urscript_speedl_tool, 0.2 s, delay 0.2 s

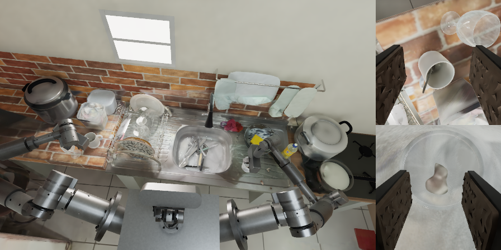R 423 1295 475, 1 100 -1, 7 1 100, 34. L -556 1012 482, -31 94 14, -86 -34 37, 43. Camera 1328, 2 86 51, 100 -3 0

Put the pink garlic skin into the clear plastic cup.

speedl(in_tool([-0.001, 0.001, -0.088, 0.00, 0.00, 0.00]), a=5) # right
rq_move(143) # right
speedl(in_tool([0.000, 0.000, 0.000, 0.00, 0.00, 0.00]), a=5) # left
rq_move(111) # left
